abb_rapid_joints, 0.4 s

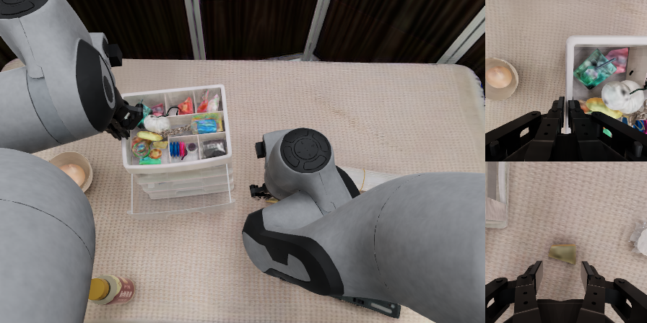R joints 48 0 -26 -161 -6 167 -30, 369 -99 82, 10 1 -99, 21 -98 1, 46. L joints 61 -28 -63 -142 -30 125 -34, 443 222 232, 1 0 -100, 14 -99 1, 5. Camera 147 -21 841, 36 1 -93, 2 -100 0
T_ROB_R: MoveAbsJ [48.3,0.4,-26.1,-160.8,-5.7,167.0,-29.5], vmax, fine, tool0;
T_ROB_R: g_MoveTo 45.9;
T_ROB_L: MoveAbsJ [61.1,-27.5,-62.7,-142.3,-30.4,125.1,-33.6], vmax, fine, tool0;
T_ROB_L: g_MoveTo 5.1;

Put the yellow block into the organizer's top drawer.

T_ROB_R: MoveAbsJ [48.5,5.2,-23.9,-160.3,6.0,171.1,-38.6], vmax, fine, tool0;
T_ROB_R: g_MoveTo 61.7;
T_ROB_L: g_MoveTo 0.0;
